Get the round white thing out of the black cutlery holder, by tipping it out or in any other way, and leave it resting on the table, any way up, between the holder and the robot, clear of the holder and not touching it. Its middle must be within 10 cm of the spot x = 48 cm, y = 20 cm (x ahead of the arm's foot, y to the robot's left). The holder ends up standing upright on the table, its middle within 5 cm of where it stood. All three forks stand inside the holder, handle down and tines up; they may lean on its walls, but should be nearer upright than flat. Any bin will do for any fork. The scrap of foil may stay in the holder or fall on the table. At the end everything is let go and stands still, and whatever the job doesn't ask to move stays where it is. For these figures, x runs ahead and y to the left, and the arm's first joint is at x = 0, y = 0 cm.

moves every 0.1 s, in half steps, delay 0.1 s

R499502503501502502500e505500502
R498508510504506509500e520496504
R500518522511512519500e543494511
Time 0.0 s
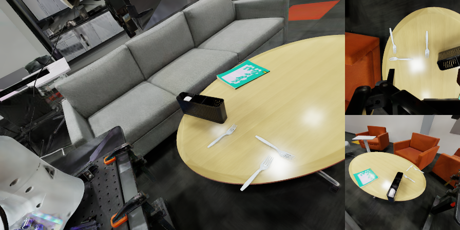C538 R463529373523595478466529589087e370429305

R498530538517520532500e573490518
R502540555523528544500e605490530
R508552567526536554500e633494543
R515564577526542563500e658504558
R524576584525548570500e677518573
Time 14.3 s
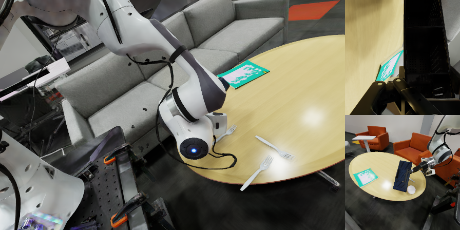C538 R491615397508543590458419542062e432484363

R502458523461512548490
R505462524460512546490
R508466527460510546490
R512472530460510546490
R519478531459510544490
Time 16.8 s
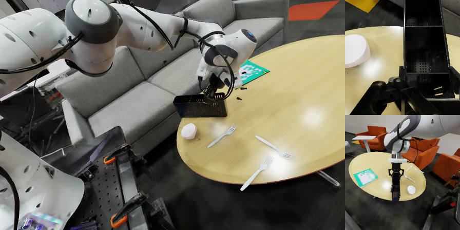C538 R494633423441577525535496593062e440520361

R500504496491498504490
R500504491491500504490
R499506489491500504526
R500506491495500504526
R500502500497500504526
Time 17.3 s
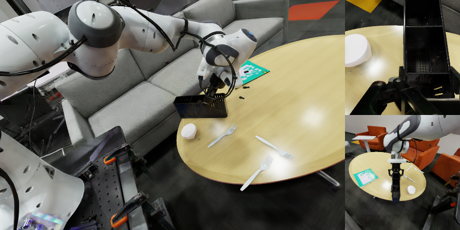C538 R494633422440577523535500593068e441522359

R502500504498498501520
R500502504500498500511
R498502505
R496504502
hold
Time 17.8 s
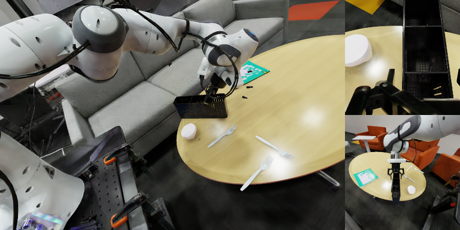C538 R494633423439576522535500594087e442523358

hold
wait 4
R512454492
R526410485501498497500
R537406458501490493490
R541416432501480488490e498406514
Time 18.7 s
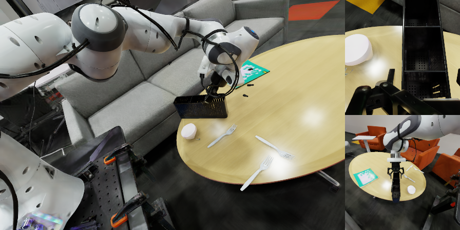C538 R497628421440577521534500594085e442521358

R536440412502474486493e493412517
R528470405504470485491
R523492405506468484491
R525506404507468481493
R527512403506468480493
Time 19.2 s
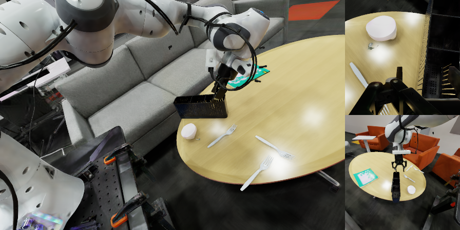C538 R506624403445583511515497599068e443512358

R527510403506466480492
R528508405503466479492
R520500431503474483500
R520500431503476483495
R523502427505474482495
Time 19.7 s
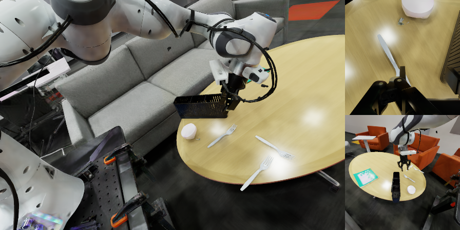C538 R510628390451587504500495600059e442510359

R528506414504470480500
R522500430504476485500
R523502427504476485500
R526504425505474482500
R530508415504470480500
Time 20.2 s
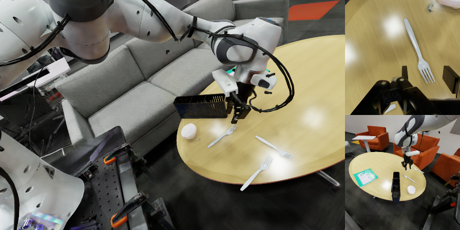C538 R516632376459591499485495599055e441509360

R523502432504476485500
R522504430504476485494
R526506425503476483494
R531512417502472481495
R525506431501478484500
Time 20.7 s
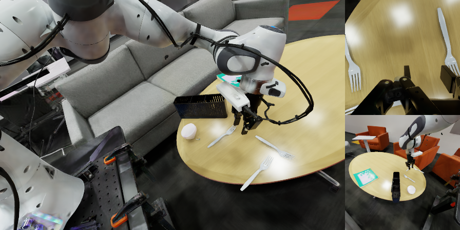C538 R520637363467594495471495595048e441509360

R528510429504476485500
R533514425503476483500
R536520418505474482500
R534518431504478485500
R531520439505482487500
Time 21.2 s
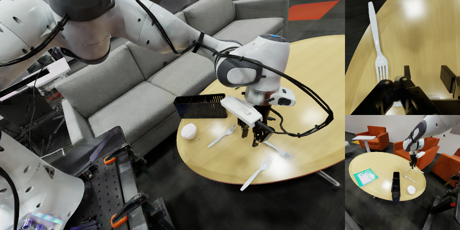C538 R524641349474596490458498591048e442509360

R530518450507484486500
R529516459507486486500
R526512466507488488500
R522510472508488489500
R521508479508490489500
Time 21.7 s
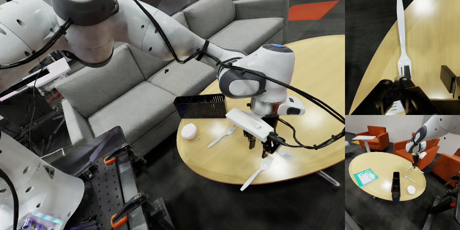C538 R527644341479597488450500587048e443511358

R520504486507494492500
R518502487507494492500
R518502487506494490500e510488489
R520504486506494490500e512486488
R518504482506494490500
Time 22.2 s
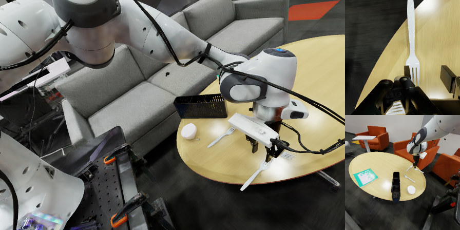C538 R529646338482598488448501585048e444512357

R515498484506494493500
R513492490506494495500
R510488493505496496500
R510488498505496496500
R510488498505496496500
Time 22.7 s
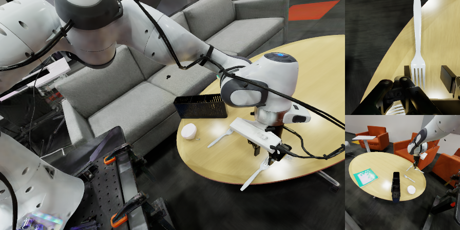C538 R529647337483598489447500585048e445512356

R510488498505496496500
R506488499505498496500
R503488501
R499490503
R497492504
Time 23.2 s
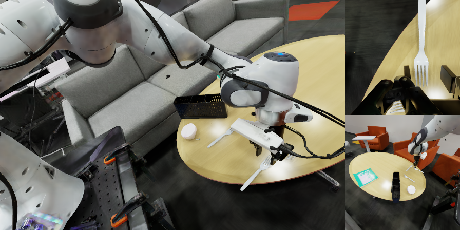C538 R531646336485598490445500584048e445511356

R497496504
hold
hold
hold
hold
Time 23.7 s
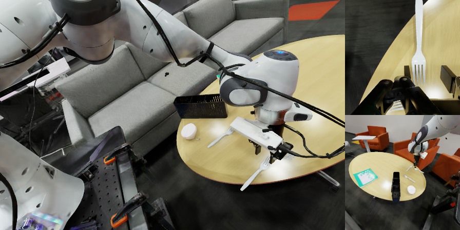C538 R530645337485598491446499584048e445510356

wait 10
R503520496498496501500
R502534495
R502542495498494501500
R505546497
R506544499
R510538502
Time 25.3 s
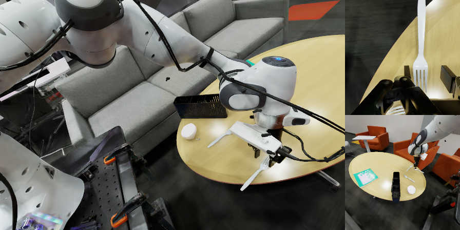C538 R529650336485598489444501583048e446513355

R512530501
R512528503e517512476
R511526504e519510475
R510526502
R508520498
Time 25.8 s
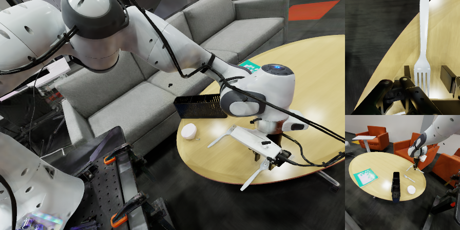C538 R530655336486599491444500583048e447516354

R508516498
R508512498
R505510497
R505508497
R505508496
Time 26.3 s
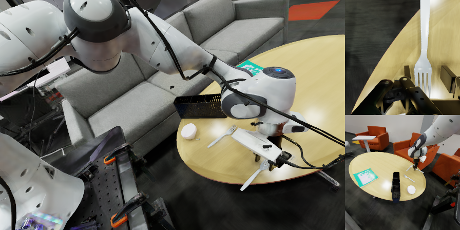C538 R530656337486599491444499583048e447517353

R505506496496498502460
R505506496498500501460
R504504498498502501460
R501504502500502500463
R495506504500502500472
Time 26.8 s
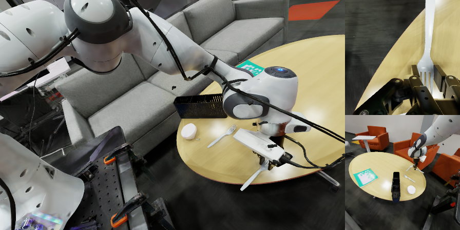C538 R531656336486598490443500582024e448517352

R495506503500502500476
R495506503500502500476
R495506503500502500476
R495506503
R495506503
R495506503
R495506503
R495506503
R495506503
R495506503
R495506503
R495506503
R495506503
R495506503
R495506503
R488464517504496500490
R479424530511492499490
R461392558521484497490
R442366583531476496490
R438388569528480498490
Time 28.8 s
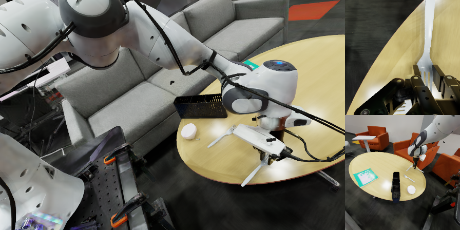C538 R532647343488599496438496578024e447508353

R422392577534478497490
R413396582537474498490
R406394591542470495490
R401386600547466496490
R419408572536476496490
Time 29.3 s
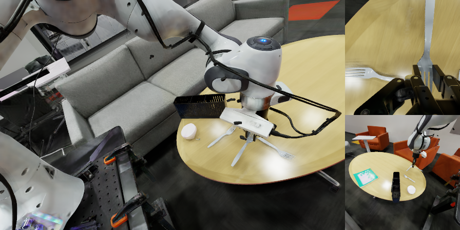C538 R524633358490599512427484566024e443491355

R416408571536476496490
R415408574537474494490
R407404589543470493490
R403398599545468492490
R407404593543470493490
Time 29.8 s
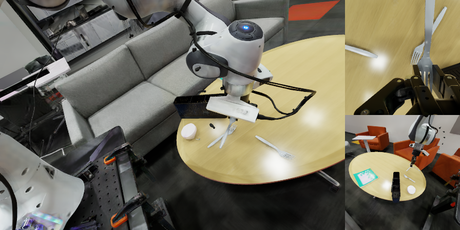C538 R514620374489594531416474548024e438476353

R412412584539472494490
R416422571538474495490
R419430567537476498490
R419436567537476498490
R423438566537478498490
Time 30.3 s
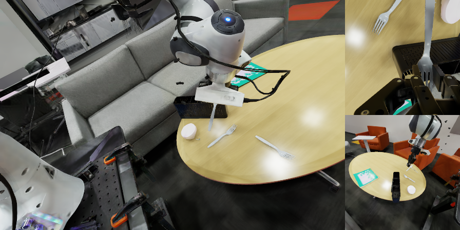C538 R503608392485586548408469526024e434465349

R424440569536478496490
R425442571538478495490
R424444569536478496490
R424448569536478496490
R425452571536478496490
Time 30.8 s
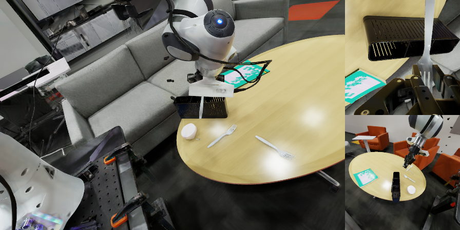C538 R494600407478577560405468506024e432462348

R427456570536478496490
R428460572536478496490
R429464574535478494490
R434466576535480494490
R436472579535480494490
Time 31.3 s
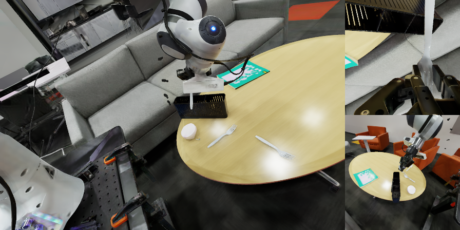C538 R484596420471567568405470489024e432462348

R437480581535480494490
R442488579533480495490
R457498558527486496490
R464504550525488497490
R470506543523490498490
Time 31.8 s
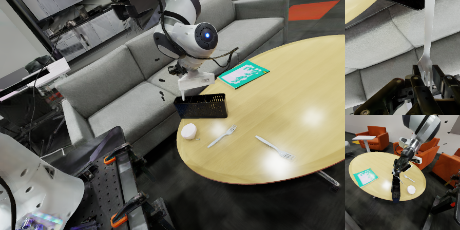C538 R475592433464557573407475474024e432463349

R471506541521490497490
R473506537519492498490
R475506532517494499490
R477506526517496499490
R482506518513498498490
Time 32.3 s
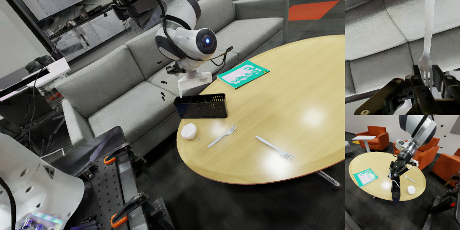C538 R472592439460552575408478466024e433466351

R483506515513498498490
R483504515513498498490
R482504518513498498490
R482504518513498498490
R484504512511498499490
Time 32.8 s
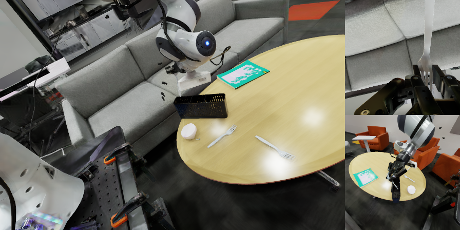C538 R470593442459550576409480464024e433468352

R486504509511500499490
R488506503509500500490
R488506503509500500490
R487504502509500500490
R487504502508500498490
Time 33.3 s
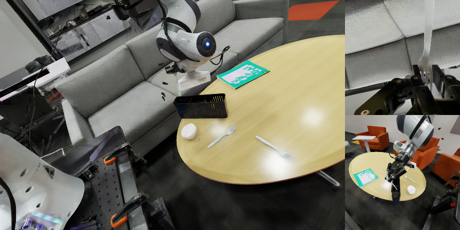C538 R470592443458549577409481463024e434469352

R491506500
R492504497
R493502494
R495500494
R496498495
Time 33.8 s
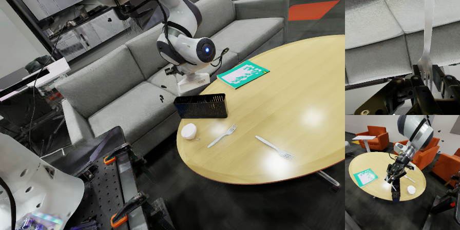C538 R469594443458546578409482462024e434470353

R498496496
R496496497
R497496499
R497494499
R499494498
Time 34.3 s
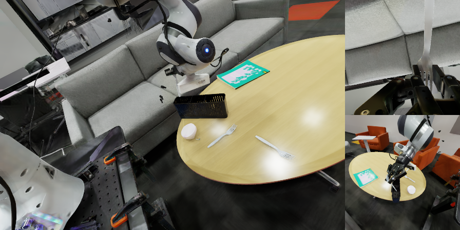C538 R469594443458547578409483462024e434470353

R499494498
R499494498
R499496498
hold
hold
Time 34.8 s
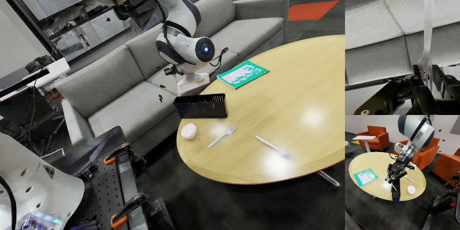C538 R469593443458547578409483462024e433469353

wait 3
R504532498
R505562496
R506588493
R507610492
R513622496
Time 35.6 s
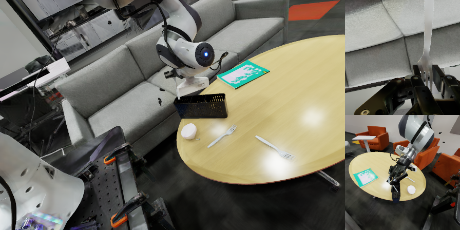C538 R467600441458548577409481463024e434473354

R518622500
R520612504
R519604507
R517580512
R515560513
